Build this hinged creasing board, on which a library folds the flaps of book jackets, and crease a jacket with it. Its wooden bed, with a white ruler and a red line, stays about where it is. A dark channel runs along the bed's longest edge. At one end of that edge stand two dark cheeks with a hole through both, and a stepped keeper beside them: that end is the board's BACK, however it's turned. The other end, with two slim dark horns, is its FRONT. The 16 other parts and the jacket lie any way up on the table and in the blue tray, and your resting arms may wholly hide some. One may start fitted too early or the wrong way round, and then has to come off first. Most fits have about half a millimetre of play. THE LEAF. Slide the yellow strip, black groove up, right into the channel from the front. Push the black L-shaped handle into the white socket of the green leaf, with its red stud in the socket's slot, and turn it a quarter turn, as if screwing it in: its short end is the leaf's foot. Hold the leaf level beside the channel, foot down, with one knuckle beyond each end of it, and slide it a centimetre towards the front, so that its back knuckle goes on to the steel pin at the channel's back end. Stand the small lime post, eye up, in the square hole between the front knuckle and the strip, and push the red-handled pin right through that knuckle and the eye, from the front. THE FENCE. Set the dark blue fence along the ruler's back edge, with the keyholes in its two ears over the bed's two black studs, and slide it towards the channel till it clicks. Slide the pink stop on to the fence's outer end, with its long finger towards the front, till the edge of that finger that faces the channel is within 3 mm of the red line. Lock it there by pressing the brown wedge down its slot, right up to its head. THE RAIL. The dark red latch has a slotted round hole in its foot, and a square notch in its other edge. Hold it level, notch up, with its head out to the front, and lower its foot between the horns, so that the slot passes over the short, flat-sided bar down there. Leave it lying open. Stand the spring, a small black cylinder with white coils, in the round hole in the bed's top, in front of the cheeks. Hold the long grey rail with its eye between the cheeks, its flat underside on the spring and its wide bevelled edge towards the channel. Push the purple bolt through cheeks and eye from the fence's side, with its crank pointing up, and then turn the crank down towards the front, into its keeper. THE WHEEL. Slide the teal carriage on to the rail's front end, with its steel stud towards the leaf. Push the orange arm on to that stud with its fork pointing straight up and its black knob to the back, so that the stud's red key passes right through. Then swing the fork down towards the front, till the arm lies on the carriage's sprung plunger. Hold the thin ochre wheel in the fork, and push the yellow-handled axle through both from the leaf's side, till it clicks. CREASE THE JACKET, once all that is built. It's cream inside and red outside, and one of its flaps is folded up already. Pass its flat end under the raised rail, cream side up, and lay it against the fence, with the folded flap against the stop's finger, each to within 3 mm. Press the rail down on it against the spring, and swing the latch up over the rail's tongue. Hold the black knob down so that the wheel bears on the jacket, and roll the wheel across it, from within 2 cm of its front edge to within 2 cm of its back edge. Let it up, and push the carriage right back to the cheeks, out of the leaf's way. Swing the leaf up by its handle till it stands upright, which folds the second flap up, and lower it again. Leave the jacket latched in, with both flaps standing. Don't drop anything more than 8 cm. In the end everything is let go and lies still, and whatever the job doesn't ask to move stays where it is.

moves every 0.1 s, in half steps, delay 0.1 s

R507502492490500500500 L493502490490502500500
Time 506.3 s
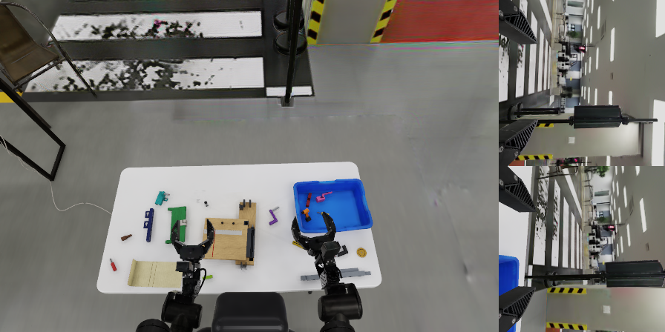C561 R548765357481507598598505519104e564765209 L442763353497479598600496503104e429766208

R514506485478500501500 L485506481480502500500
R531504471462502499500e560486510 L469506459463504501500e419452443
R543506460449504499500e566496540 L458510444448506501500e393434438
R546494458446500495500 L459502436445508504500
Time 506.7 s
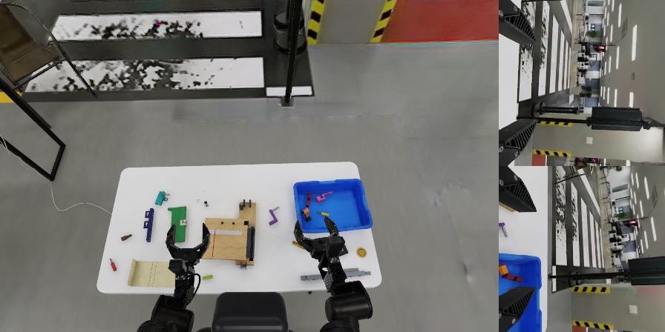C561 R551770352481529594598512516104e569765211 L438766348498500600600496502104e421761201

R550490460445502497500 L456500435445506504500
R561488458440504498500e569502681 L452498436445506504500
R541482474462502499500e586480623 L465488464471504505500e460486510
R555494453445500497500e690402582 L460484467472502506500e461510542
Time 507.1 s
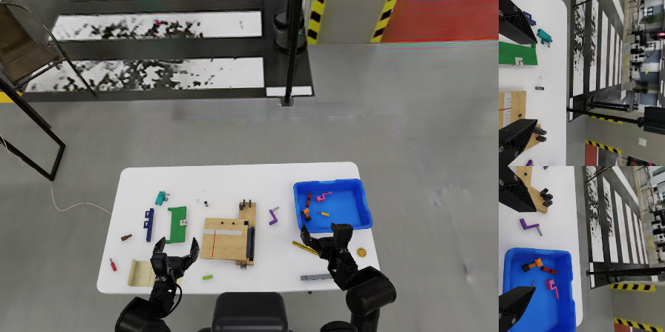C561 R556772346482556581598517510104e575767229 L430769335504539592600496498104e409753197

R568492441432500496500e742334567 L457510447450506503500
R584502426414502495500e755278565 L439492446446506508500
R596516412398506495500e734238574 L433490438440508508500e313406611
R608524408390510493500e694210584 L427494420428514507500e271326596
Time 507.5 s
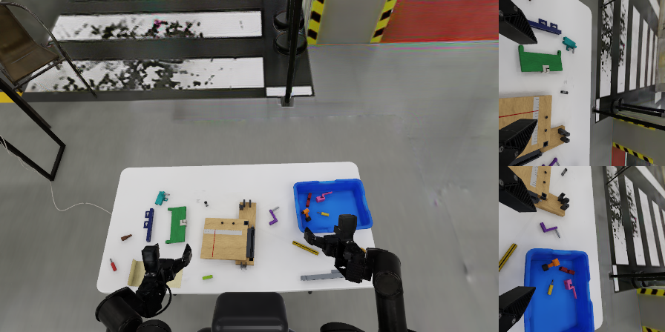C561 R558771341477573565597521511104e599752238 L426773327505561579600494497104e400754208

R615524410387512490500e637212594 L414496407416514508500e279280595
R615520423398514487500e568296599 L409498400408510507500e313266601
R600512444426516488500e519394571 L411498402406508509500e359276609
R576506458445512494500e500454553 L418498412410508508500e406306611
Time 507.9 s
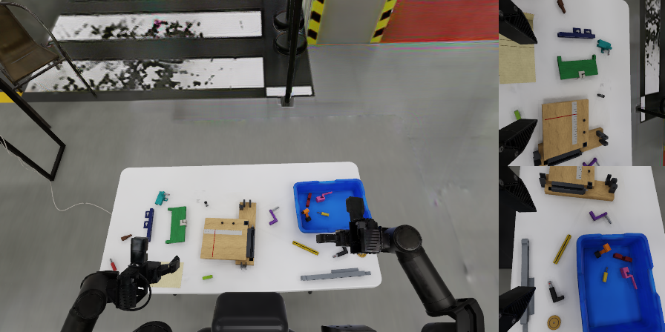C561 R570775328480596516598521498104e620718252 L416775314509587549599494492104e374731219

R545500483472508496500 L440500440434506505500e451368587
R513500500493502498500 L461506469464502505500
L485508481486500501500
Re501490502 L495502496
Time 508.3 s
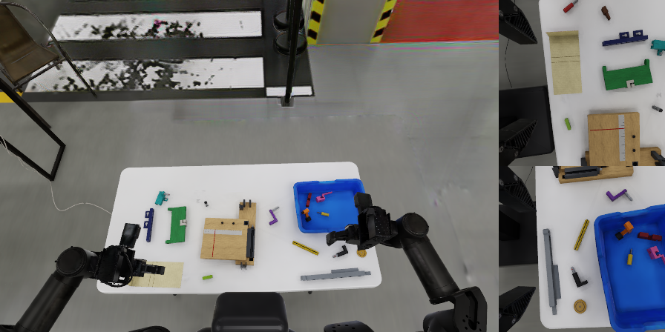C561 R577776324482598499598518490104e620713257 L406775303507599512599494491104e363707234

Re503490500
hold
hold
hold
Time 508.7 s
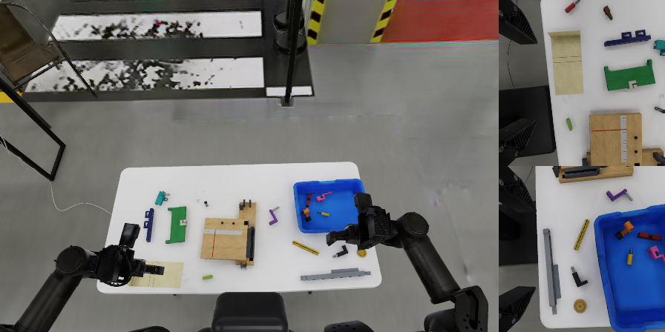C561 R577776324482598499598517491104e620713258 L406775302508599511599493491104e363707234

hold
R489518506503492500460
R480534510506484498460
R458562514509464498460
R447582520513450498460e464556552
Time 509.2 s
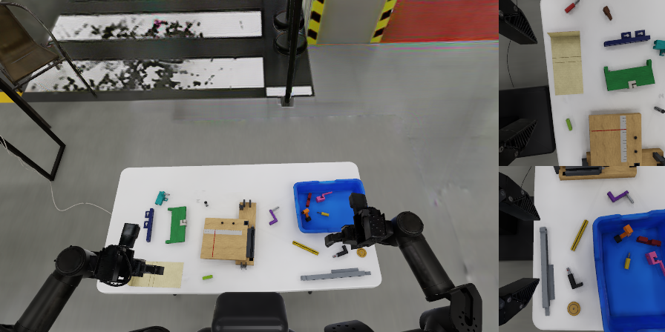C561 R575781326484599501599516500078e618716261 L406775302508599511599493491104e363707234

R443582521512444499473e458556557
R455570517510444497483
R458564514508444497492
R470556513508444494500
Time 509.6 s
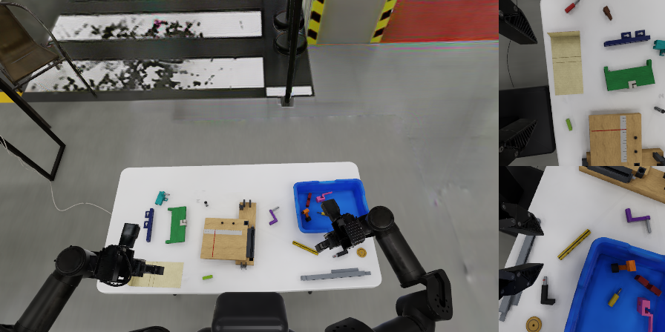C561 R566797329485599503592513538044e611726270 L406775302508599511599493491104e363707234

R484552512509436488500
R489556506506428488500
R496554505504422485500e499456531
R502550506501416482500e498446537
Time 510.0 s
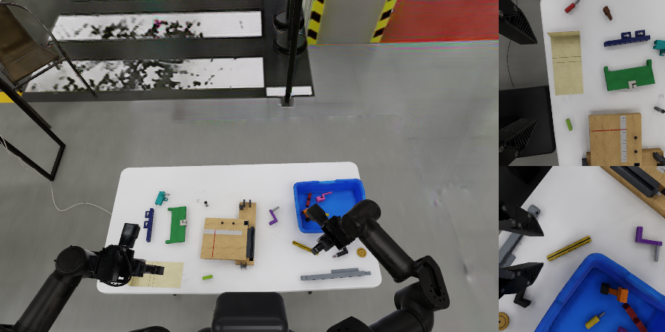C561 R563807331489599503576507564042e609723275 L406775302508599511599493491104e363707234

R510546500498424481500e495450534
R517544492495438481500e493462528
R516536488496468488500
R507524492499490496500
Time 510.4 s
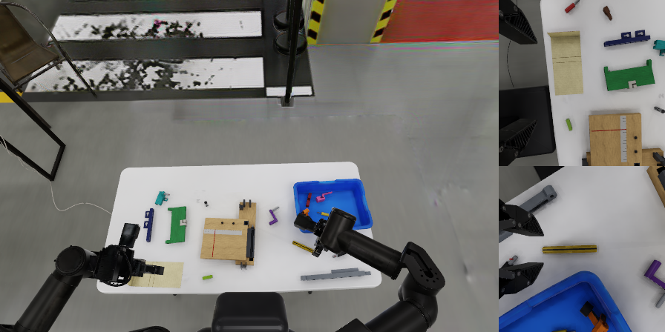C561 R564815332498600501545500589042e608716280 L406775302508599511599493491104e363707234

R503510498
R500504497
hold
hold
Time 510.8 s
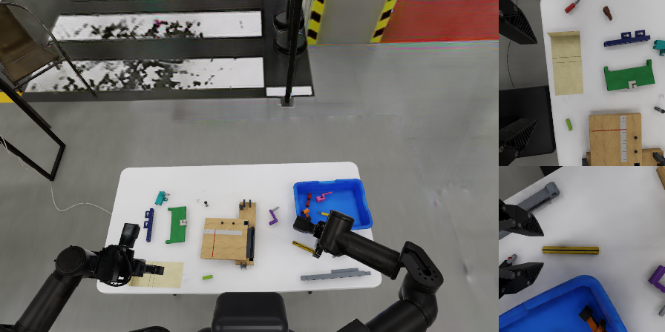C561 R564817332499600501543500590042e608717281 L406775302508599511599493491104e363707234

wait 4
R503524500
R506544501499502498500
R505548496
R502538499
R503524500
